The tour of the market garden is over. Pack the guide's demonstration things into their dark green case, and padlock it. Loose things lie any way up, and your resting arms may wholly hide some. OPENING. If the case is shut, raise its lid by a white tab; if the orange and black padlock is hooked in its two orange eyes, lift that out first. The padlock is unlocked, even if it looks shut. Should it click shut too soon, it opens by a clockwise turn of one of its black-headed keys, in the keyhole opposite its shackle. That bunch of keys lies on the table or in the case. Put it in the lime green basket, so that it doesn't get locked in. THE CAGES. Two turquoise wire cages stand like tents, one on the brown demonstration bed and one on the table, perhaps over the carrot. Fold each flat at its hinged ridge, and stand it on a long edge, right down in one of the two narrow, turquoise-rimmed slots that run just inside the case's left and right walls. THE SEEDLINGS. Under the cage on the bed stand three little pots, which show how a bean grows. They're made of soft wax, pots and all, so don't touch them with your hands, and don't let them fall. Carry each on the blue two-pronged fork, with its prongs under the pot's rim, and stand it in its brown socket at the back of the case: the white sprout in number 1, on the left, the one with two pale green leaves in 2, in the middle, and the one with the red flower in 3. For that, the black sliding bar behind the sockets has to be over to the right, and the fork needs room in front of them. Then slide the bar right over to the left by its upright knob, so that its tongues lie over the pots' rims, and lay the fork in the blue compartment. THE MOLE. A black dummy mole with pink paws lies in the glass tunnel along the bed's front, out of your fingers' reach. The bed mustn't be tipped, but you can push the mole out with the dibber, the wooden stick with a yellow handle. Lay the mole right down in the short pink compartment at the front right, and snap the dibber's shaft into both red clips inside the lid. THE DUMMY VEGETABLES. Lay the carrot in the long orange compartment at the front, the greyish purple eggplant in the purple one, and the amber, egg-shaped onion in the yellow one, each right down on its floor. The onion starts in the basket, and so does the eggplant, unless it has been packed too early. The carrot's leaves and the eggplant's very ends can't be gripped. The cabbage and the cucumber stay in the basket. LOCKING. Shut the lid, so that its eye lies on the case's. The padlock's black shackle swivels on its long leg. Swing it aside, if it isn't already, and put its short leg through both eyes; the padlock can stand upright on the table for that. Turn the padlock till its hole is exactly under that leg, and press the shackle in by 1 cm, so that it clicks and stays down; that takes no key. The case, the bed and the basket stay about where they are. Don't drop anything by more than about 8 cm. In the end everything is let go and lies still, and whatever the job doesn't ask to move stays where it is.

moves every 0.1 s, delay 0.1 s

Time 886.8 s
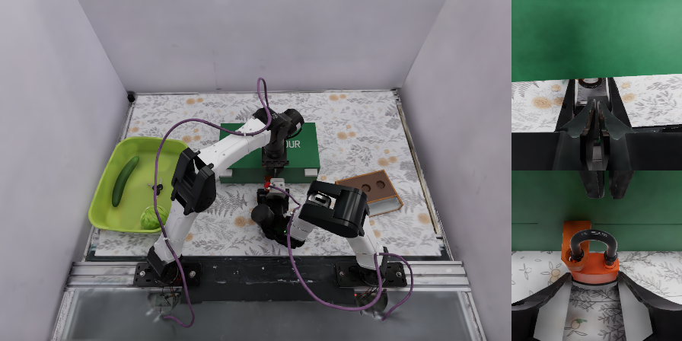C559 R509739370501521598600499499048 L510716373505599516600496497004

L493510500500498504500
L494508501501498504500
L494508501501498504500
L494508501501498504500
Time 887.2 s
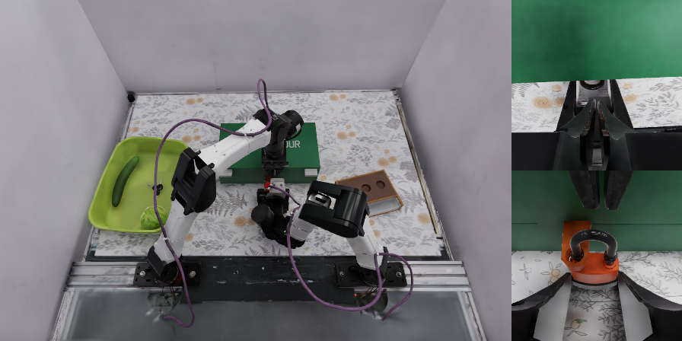C559 R509739370501521598600499499048 L509717372504599516600497498004

L495507500500499503500
L496505500
L498503500
hold
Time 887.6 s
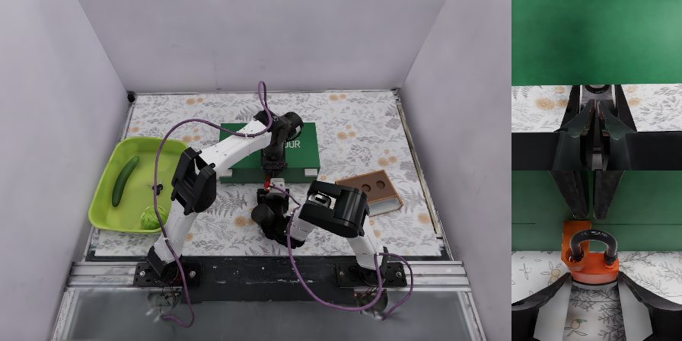C559 R509739370501521598600499499048 L508719372501599516600499499004

hold
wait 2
L501502500
L501504499
L501505499
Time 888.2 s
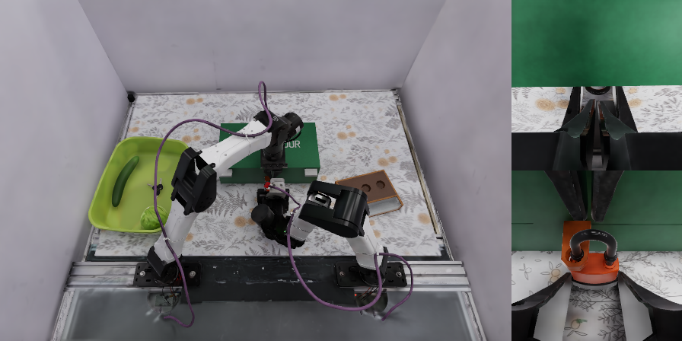C559 R509739370501521598600499499048 L508719373501599517600500499004

L501505499
L502504499
L503504500
L502506499
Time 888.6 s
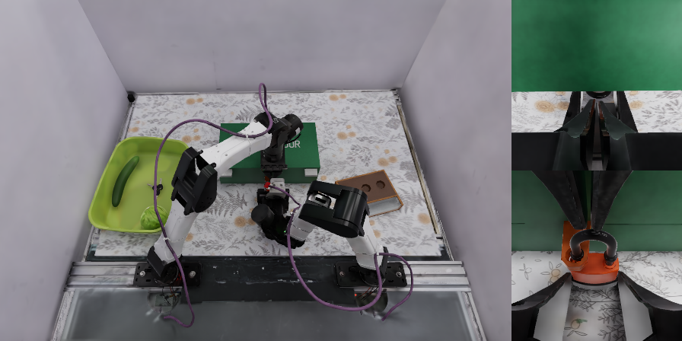C559 R509739370501521598600499499048 L508721372500599516600500499004

L502508499
L502509499
L502508500
L502506501
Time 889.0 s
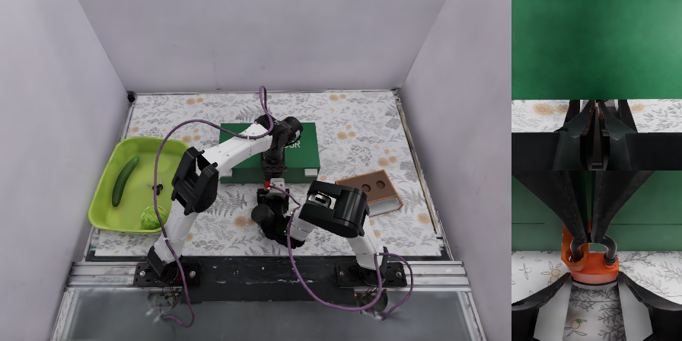C559 R509739370501521598600499499048 L508723372500599516600500499004

L502508501
L502508501
L502507501
L502505501
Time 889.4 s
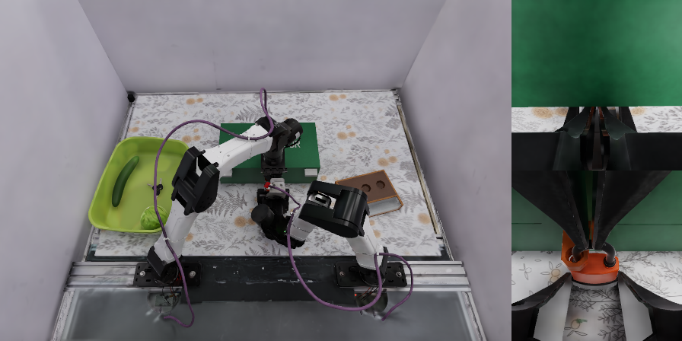C559 R509739370501521598600499499048 L508725372500599516600500499004

L502505501
L502505501
L502505501
L502505501
L502505501
L502505501
L502505501
L502505501
L502505501
L502505501
L502505501
L502505501
L502497500
L502490500
L501483500
L501475500
L501477500
L500483499
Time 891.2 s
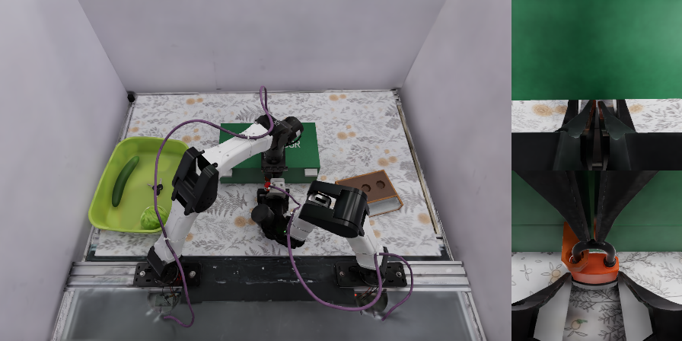C559 R509739371501521598600500499048 L509722373501599517600499499004

L498491497
L498494497
L500494499
L501495500
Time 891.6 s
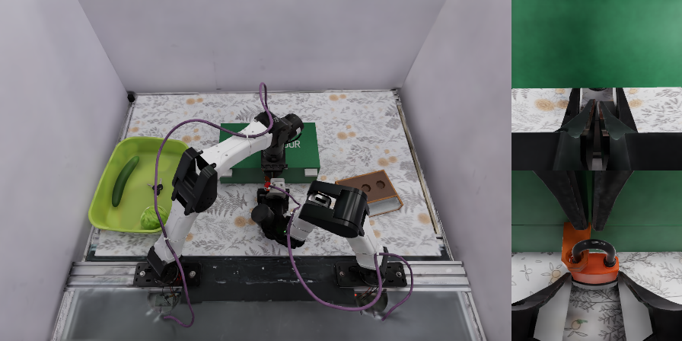C559 R509739371501521598600500499048 L508720372500599516600500499004

L502497501
hold
hold
hold
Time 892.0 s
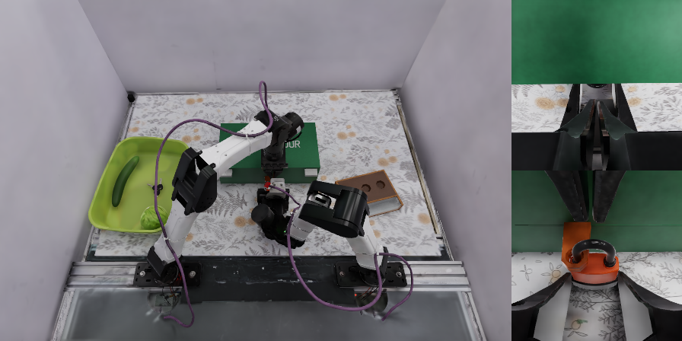C559 R509739371501521598600500499048 L508719372500599516600500499004

hold
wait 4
R500501499499500500514
R500501499499500500514
R500501499499500500513
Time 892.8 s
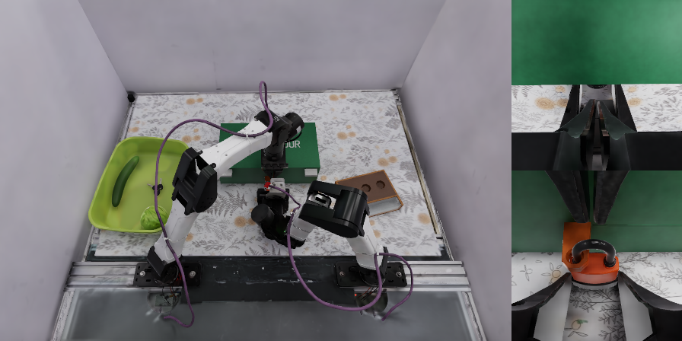C559 R508739371501521598600500499053 L508719372500599516600500499004

R501503499
R503508498
R503508498498500497500
R503507499
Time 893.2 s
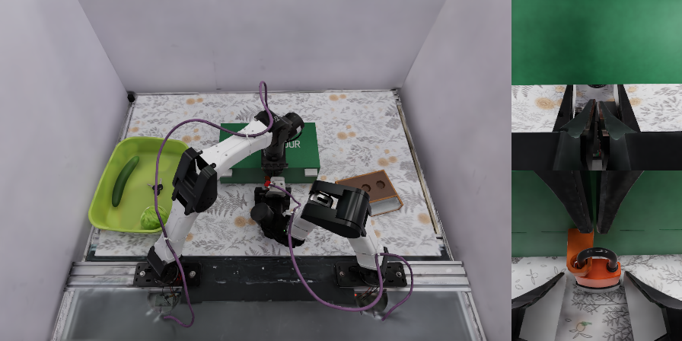C559 R508737371501520598600502499060 L508719372500599516600500499004

R502506499
R501505499
R500504499
R500504500
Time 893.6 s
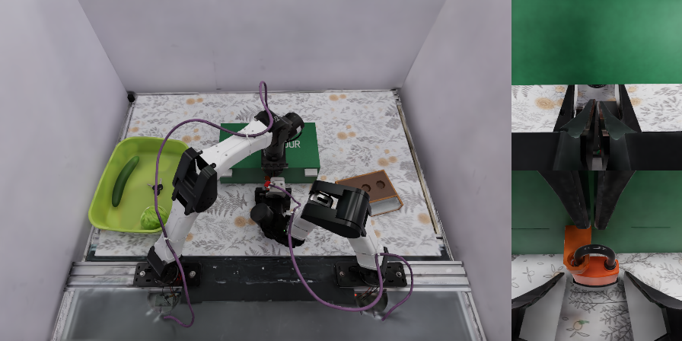C559 R508738371501521598600501498060 L508719372500599516600500499004

R501503500
R500503500
R500503499
R500503500
R500503500
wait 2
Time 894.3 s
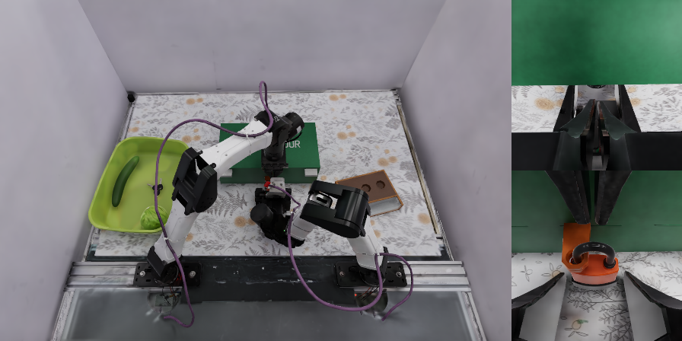C559 R509739371502521598600500498060 L508719372500599516600500499004

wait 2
R499498493 L490489499
R499496486 L481478499
R500496486 L468471499
R502495487 L457465498
